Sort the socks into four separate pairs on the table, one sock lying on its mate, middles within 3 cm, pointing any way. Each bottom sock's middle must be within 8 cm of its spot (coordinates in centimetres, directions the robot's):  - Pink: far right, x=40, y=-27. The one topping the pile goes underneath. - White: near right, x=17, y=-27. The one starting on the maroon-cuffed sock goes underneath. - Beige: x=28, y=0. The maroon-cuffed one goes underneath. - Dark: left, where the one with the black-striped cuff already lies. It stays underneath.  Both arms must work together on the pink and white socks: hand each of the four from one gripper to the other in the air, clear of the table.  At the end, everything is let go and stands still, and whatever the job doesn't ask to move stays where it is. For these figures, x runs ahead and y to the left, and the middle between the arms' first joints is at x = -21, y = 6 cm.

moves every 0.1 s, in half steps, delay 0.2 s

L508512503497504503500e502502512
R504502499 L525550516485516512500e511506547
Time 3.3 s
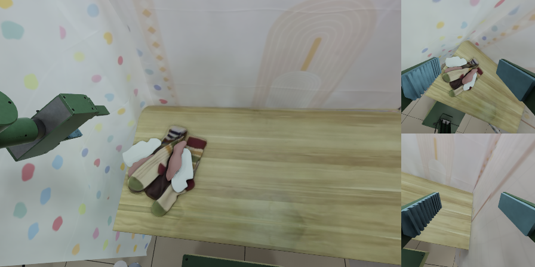C563 R618620247510539592596472501086e676626143 L417621320506584555585467541086e442541207

R504502499 L550598526474532523500e519516591
R503502501 L572644526463546527500e529528622
L588674518457554527500e532544642
L597692502453560524500e533560646
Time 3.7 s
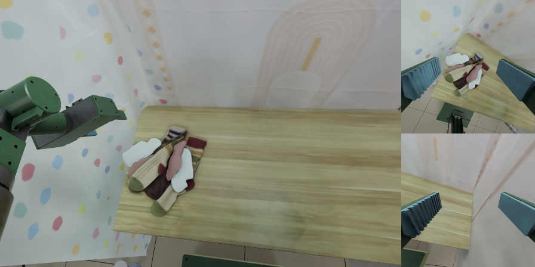C563 R618620247510539592596472501086e676626143 L427638324504592540596485524086e445544220

L594692484456560519500e532572635
L583672471462552512500e528574613
L566636466469540508500e522564586
L540584474480524503500e513542553
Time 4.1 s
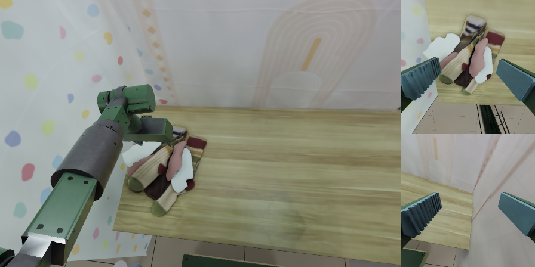C563 R618620247510539592596472501086e676626143 L447675323501600510598501483086e451555245

L513536489492508501500e506518521
L499510498
L496502500
hold
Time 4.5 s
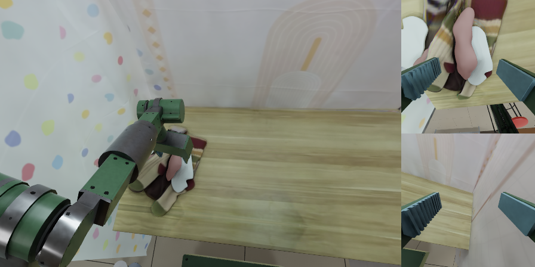C563 R618620247510539592596472501086e676626143 L453686319501600500596500472086e453562254

hold
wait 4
L499512503500500500495
L498524505500498500495
L497530503500498500493
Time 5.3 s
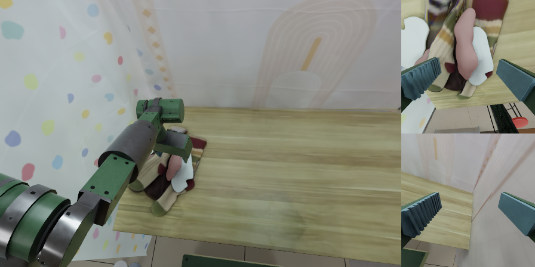C563 R618620247510539592596472501086e676626143 L453687319500600501596500472083e453562254

L499530503500498500493
L500528504500498500493e513520512
L499518503500498500493e511516507
L498520501500500500493
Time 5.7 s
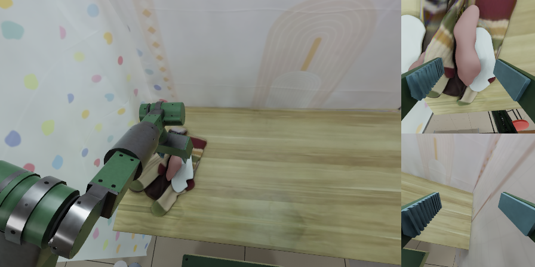C563 R618620247510539592596472501086e676626143 L452693320500600501596500474074e454565257

L500526500500500500493
L499530498498500501493
L500528500
L500526500
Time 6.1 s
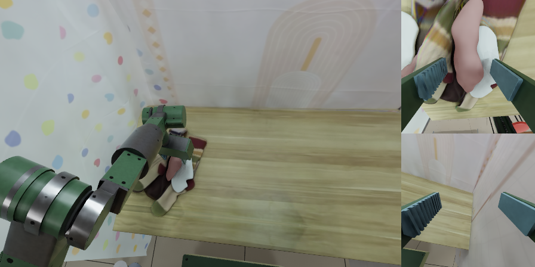C563 R618620247510539592596472501086e676626143 L452697320500600501596500474064e455568259

L500514500500500500493
L499504498500500500495
L500500500500500500493
L500500500500500500493
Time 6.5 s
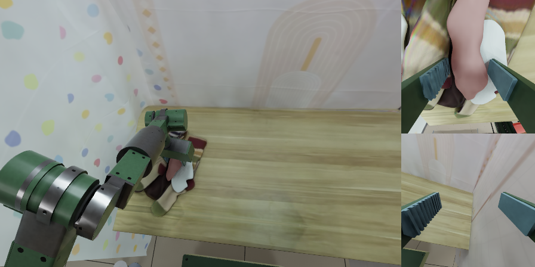C563 R618620247510539592596472501086e676626143 L452701321500600500597500474057e455570261

L500500500500500500493
L500500500500500500493
L500500500500500500493
L500500500500500500493
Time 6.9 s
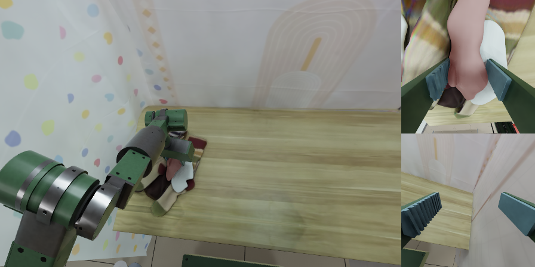C563 R618620247510539592596472501086e676626143 L452701321500600500597500474050e455570261

L500500500500500500495
L500500500500500500495
L500488500500500500506
L500476500
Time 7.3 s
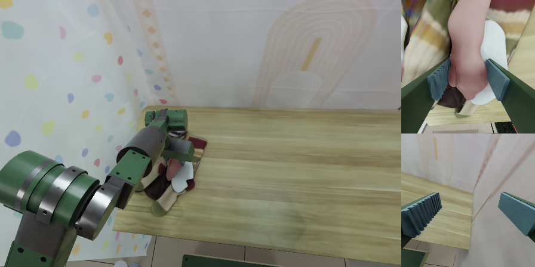C563 R618620247510539592596472501086e676626143 L452701321500600500597500474049e455569260

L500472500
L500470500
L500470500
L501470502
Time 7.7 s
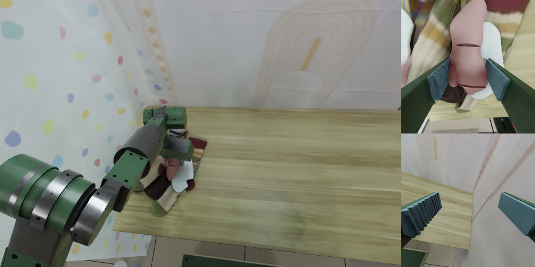C563 R618620247510539592596472501086e676626143 L452696320500600500597500474049e455568259

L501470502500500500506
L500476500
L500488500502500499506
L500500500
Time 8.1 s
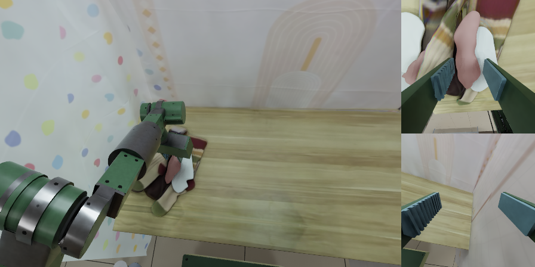C563 R618620247510539592596472501086e676626143 L452690320500600500596500474043e455565256

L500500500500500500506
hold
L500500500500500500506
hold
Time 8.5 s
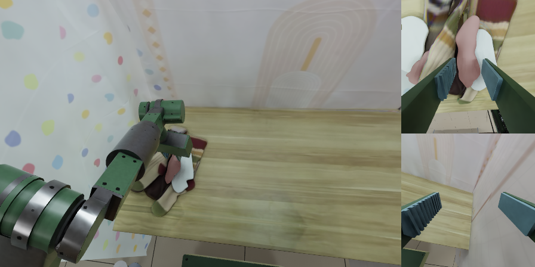C563 R618620247510539592596472501086e676626143 L452690321500600501596501474038e455565255

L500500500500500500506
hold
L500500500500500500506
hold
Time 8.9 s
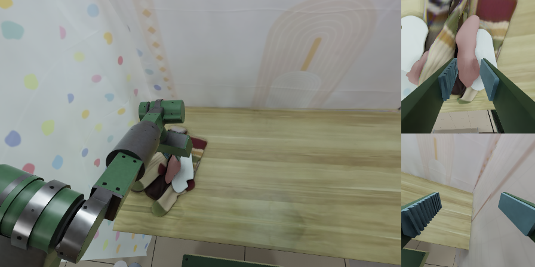C563 R618620247510539592596472501086e676626143 L452690321500600501596501474034e455565255

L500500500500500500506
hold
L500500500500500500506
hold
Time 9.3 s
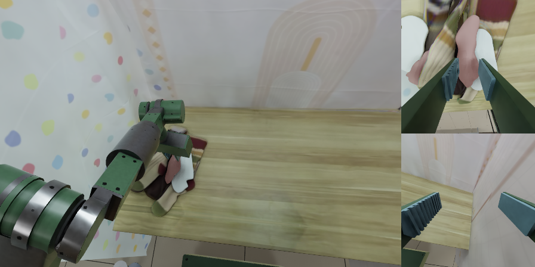C563 R618620247510539592596472501086e676626143 L452690321500600501596501474029e455565255

L500500500500500500506
hold
L500500500500500500506
hold
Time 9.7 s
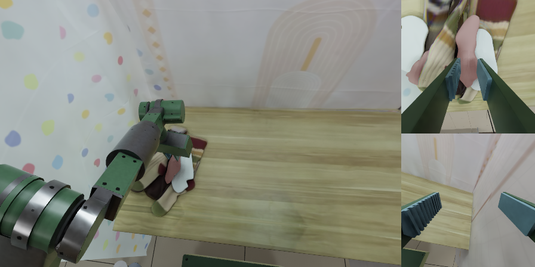C563 R618620247510539592596472501086e676626143 L452690321500600501596501474024e455565255

L500500500500500500506
hold
L500500500500500500506
hold
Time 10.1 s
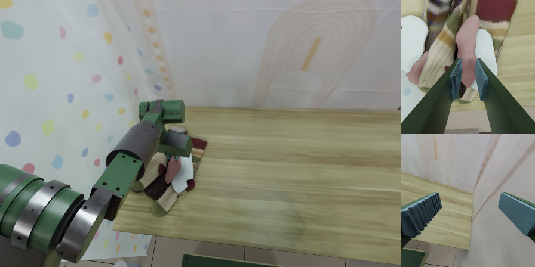C563 R618620247510539592596472501086e676626143 L452690321500600501596501474019e455565255

L500500500500500500506
hold
L500500500500500500506
hold
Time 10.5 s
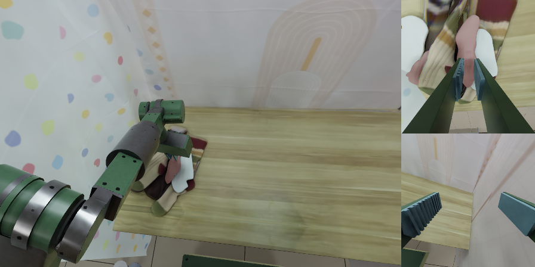C563 R618620247510539592596472501086e676626143 L452690321500600501596501474014e455565255

L500500500500500500506
hold
L500500500500500500506
hold
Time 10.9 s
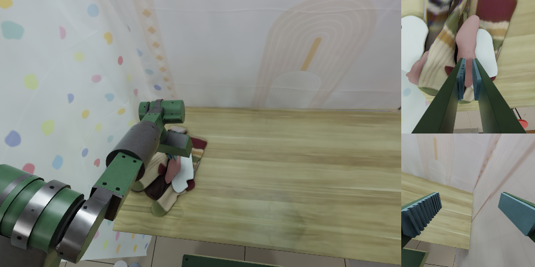C563 R618620247510539592596472501086e676626143 L452690321500600501596501474010e455565255

L500500500500500500506
hold
L500498500500500500506
hold
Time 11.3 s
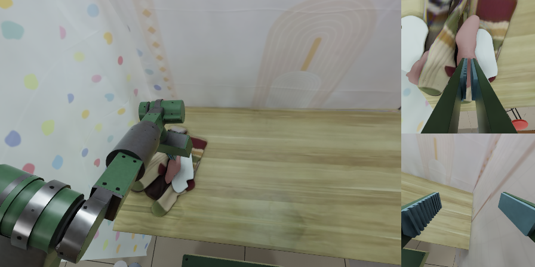C563 R618620247510539592596472501086e676626143 L452690321500600501596501474005e455565255

L500500500500500500506
hold
L500500500500500500506
hold
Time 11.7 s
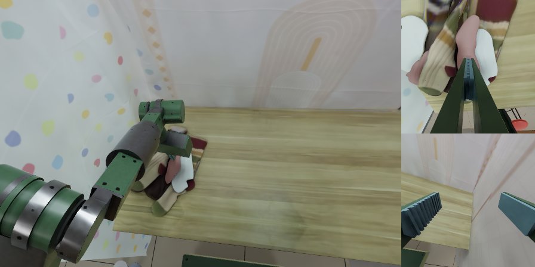C563 R618620247510539592596472501086e676626143 L452690321500600501596501474000e455565255

hold
L500500500500500500540
L500500500500500500540
L500500500500500500540
L500500500500500500528
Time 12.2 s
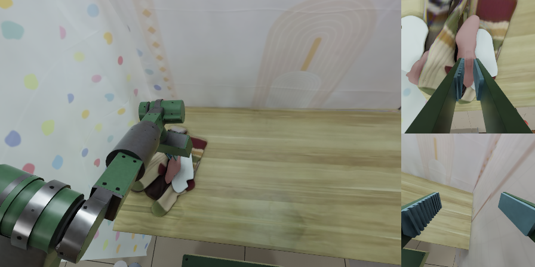C563 R618620247510539592596472501086e676626143 L452690321500600501596501474034e455565255

L500500500500500500512
hold
hold
hold
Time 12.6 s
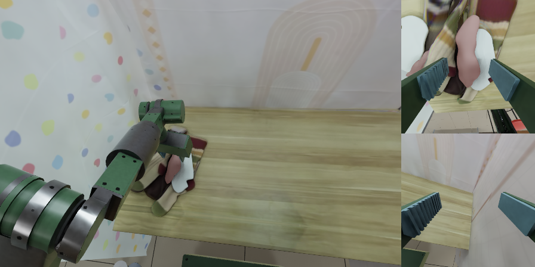C563 R618620247510539592596472501086e676626143 L452690321500600501596501474062e455565255

hold
L498510494
L498520488
L499524485
L500520487
L499524492
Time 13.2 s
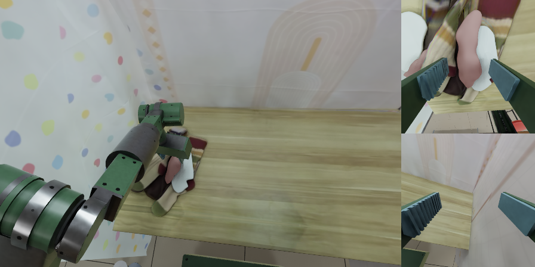C563 R618620247510539592596472501086e676626143 L451692319500600501597501474062e455565256

L499528498
L500530500
L499528498
L499526498
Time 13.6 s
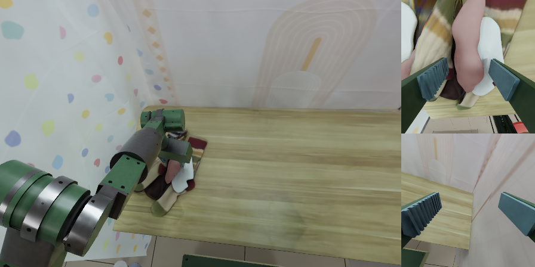C563 R618620247510539592596472501086e676626143 L451697318500600501597501474062e455567257

L502514499500500500495
L500504500500500500495
L500500500500500500493
L500500500500500500493
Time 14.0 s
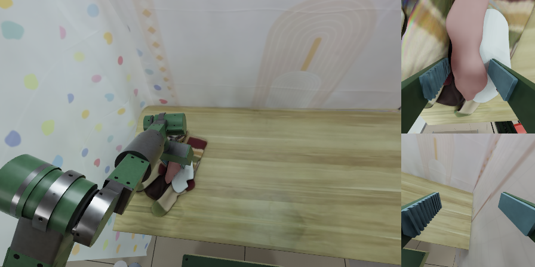C563 R618620247510539592596472501086e676626143 L451701318500600501597501474058e456568259

L500500500500500500493
L500500500500500500493
L500500500500500500493
L500500500500500500493
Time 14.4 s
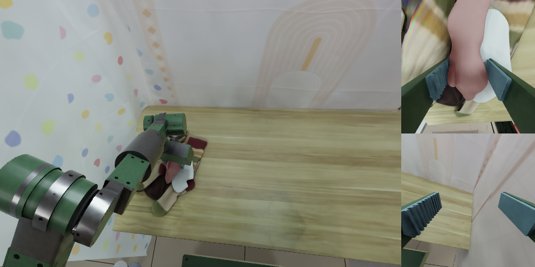C563 R618620247510539592596472501086e676626143 L451701318500600501597501474050e456568259

L500500500500500500493
L500500500500500500506
hold
L500488500
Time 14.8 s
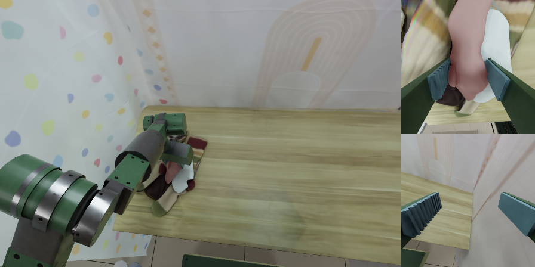C563 R618620247510539592596472501086e676626143 L451701318500600501597500474049e456568259

L500476500
L500472500
L500470500
L500470500
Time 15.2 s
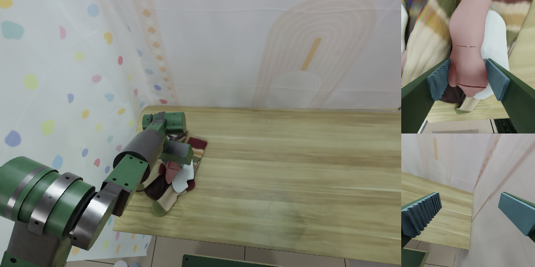C563 R618620247510539592596472501086e676626143 L451698318500600501597500474049e456567258

L500472500
L500472500
L501476502
L501488502
